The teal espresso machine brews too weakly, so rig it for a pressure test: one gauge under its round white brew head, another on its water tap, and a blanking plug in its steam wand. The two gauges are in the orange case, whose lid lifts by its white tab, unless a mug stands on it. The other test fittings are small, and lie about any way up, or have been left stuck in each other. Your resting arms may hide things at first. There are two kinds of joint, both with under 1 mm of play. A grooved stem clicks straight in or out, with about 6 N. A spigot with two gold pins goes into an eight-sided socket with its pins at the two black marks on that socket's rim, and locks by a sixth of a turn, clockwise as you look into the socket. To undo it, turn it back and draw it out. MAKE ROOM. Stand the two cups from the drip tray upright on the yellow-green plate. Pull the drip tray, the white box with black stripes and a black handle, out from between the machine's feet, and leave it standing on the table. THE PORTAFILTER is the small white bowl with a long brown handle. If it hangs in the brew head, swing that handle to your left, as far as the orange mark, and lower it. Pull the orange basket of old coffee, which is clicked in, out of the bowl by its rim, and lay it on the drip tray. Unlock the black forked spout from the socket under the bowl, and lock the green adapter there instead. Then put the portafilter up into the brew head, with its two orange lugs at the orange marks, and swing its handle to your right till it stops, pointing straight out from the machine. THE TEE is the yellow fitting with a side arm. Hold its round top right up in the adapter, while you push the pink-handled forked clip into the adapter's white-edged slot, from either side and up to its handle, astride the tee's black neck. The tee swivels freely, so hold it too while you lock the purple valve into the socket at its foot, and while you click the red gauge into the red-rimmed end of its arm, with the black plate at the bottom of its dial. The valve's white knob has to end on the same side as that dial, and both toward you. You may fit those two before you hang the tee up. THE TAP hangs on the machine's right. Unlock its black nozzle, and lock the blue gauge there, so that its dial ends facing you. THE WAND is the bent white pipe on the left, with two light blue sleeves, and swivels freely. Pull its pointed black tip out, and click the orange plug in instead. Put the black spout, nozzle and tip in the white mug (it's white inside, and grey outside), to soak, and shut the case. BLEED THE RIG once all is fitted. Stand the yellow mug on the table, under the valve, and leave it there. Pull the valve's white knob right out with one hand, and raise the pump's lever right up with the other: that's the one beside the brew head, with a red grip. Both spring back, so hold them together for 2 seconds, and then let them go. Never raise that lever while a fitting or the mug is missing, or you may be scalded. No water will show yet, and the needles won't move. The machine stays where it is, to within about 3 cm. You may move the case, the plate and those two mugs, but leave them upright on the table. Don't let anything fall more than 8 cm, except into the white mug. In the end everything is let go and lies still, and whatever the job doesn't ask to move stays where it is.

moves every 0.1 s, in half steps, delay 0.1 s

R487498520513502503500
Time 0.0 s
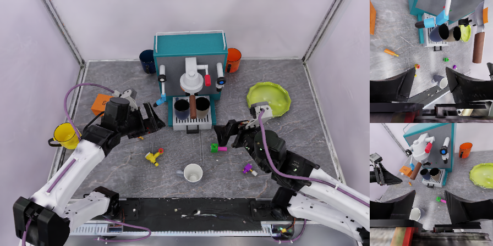C560 R531674349459521589589531533085 L469694357544565562585447496084

R475498539526502507500
R466522557531504504500
R464534567536506504500
R468532570538508504500
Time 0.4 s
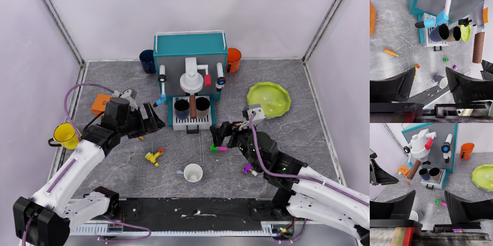C560 R527682353460519590590527535085 L469694357544565562585447496084

R471524566539508507500
R475514562539508507500
R477506561538508510500
R480506559537508506500
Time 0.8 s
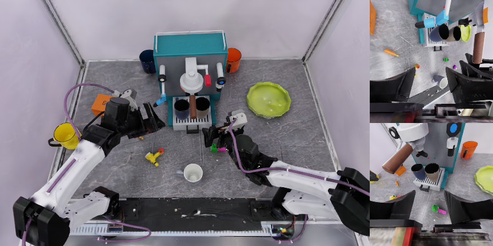C560 R522697360462517591592517536085 L469694357544565562585447496084

R484506557534508505500
R486502552533508504500
R486498552532508502500
R484490553531508500500
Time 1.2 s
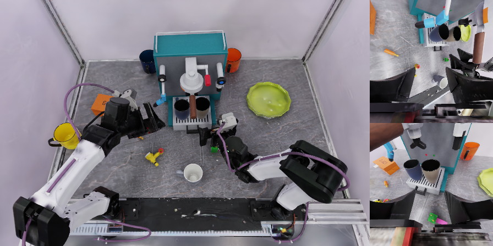C560 R519709367464512592593509535085 L469694357544565562585447496084

R480484559530508498500
R477464561528508502500
R478456558524508504500
R487454540521506505500
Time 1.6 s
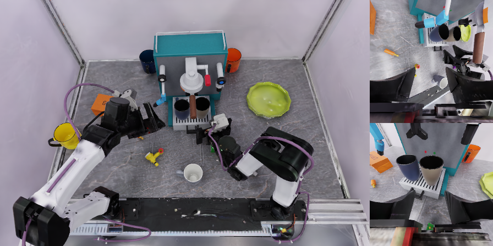C560 R515716374466508594594500534085 L469694357544565562585447496084

R494460528516506505500
R499470516511504504500
R500472513509504504500
R500472513510504506500
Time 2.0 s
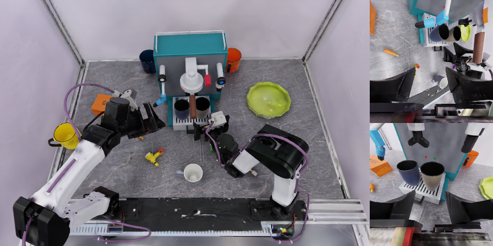C560 R514714376466505594594499534085 L469694357544565562585447496084

R500472513510504506500
R502474513509504504500
R502482508506504504500
R503492505
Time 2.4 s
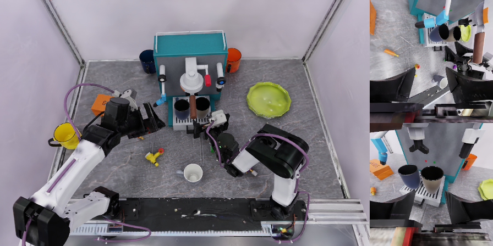C560 R514712378467501594594500533085 L469694357544565562585447496084

hold
hold
R500504500
R500504500
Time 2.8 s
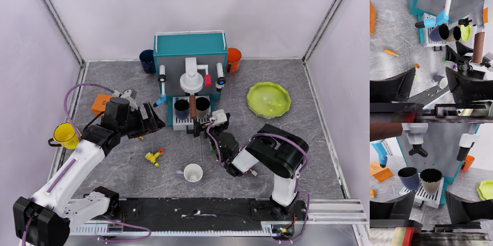C560 R514711378468499595595500532085 L469694357544565562585447496084

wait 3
R496506513
R491512527499496498500
R487514538
R487514538
R482508531497494499500
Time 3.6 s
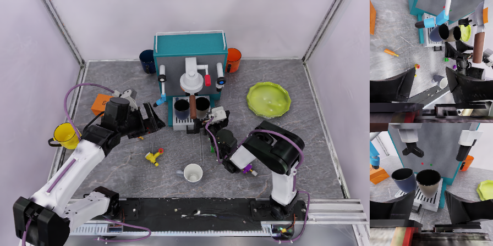C560 R515712383471499596596500529085 L469694357544565562585447496084

R479506529497492499500
R479504526496494497500
R480508523496494497500
R486514512496494496500
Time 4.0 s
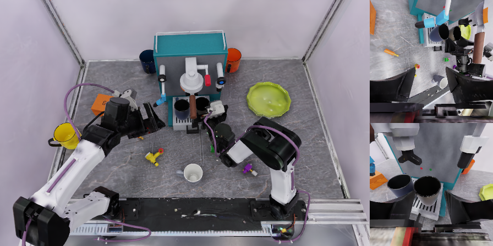C560 R513710389471497596596501529085 L469694357544565562585447496084

R488516504496492496500
R491518496493492495500
R491516496496494496500
R491514496496494496500
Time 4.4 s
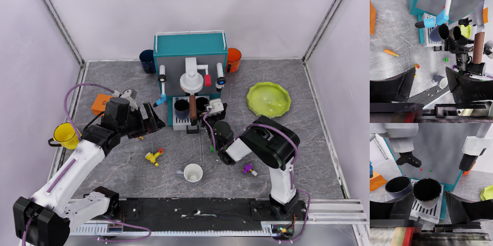C560 R512710391471497596596501529085 L469694357544565562585447496084

R491512496496494496500
R491510496496494497500
R494508496496496497500
R496504497
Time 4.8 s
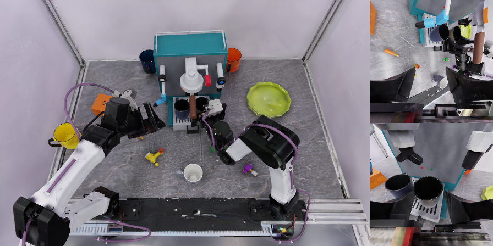C560 R512712390469499595595500531085 L469694357544565562585447496084

R497500499
R499498498
R499496498
R500494500
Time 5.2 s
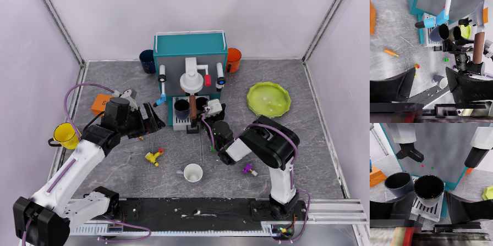C560 R511713390468501595595499532085 L469694357544565562585447496084

R500494500
R500494500
R500494500
R503494501
R503496501
R503496501
R500496500
R500496500
R500496500
R500496500
R501496502
R500496500
R500496500501500502460
R500496500501500502460
R500496500501500502460
